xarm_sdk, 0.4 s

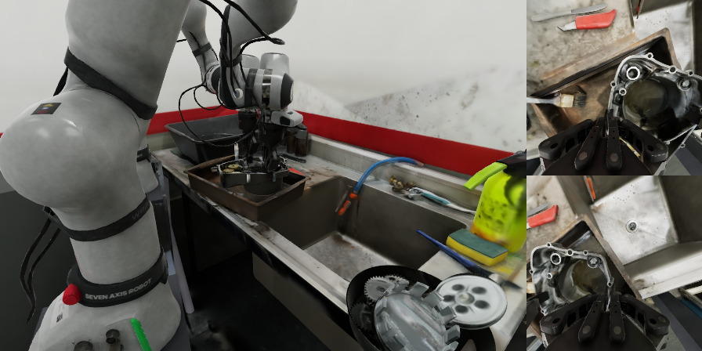R 400 83 133, -1 6 -100, -13 -99 -6, 7. L 392 254 124, -3 -5 -100, 4 -100 5, 6. Camera 65 -701 503, 34 85 -40, 93 -37 0
right.set_servo_cartesian([399.7, 83.0, 133.5, -176.6, 0.8, -7.5])
right.set_gripper_position(64)
left.set_servo_cartesian([392.2, 254.3, 124.2, 177.3, 1.7, 2.0])
left.set_gripper_position(53)

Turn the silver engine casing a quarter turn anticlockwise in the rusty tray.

right.set_servo_cartesian([445.6, 99.7, 140.9, -176.4, 0.0, 15.5])
right.set_gripper_position(0)
left.set_servo_cartesian([369.7, 253.9, 136.4, 176.1, 0.1, 23.4])
left.set_gripper_position(0)
